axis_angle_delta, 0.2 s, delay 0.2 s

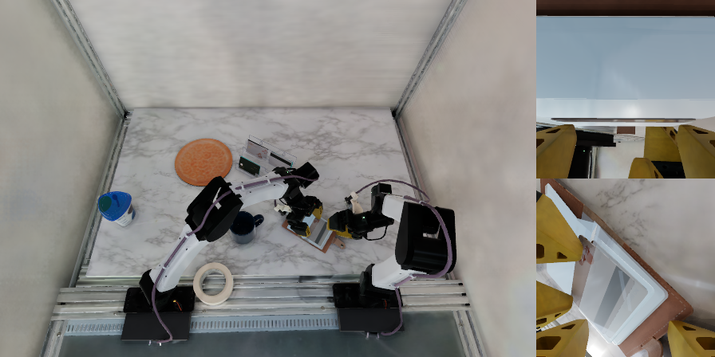R 206 -231 29, 7 66 -75, -8 -74 -67, 49. L 223 -164 28, -34 -52 -78, 83 -56 0, 64. Camera -160 16 970, 51 -3 -86, -2 -100 2

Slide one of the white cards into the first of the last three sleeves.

right position: -0.2 -0.2 -0.2; rotation: -0.73 0.28 0.62 1.0; gripper: 5.0
left position: -0.2 0.3 0.8; rotation: 0.85 -0.29 0.44 1.1; gripper: 6.2
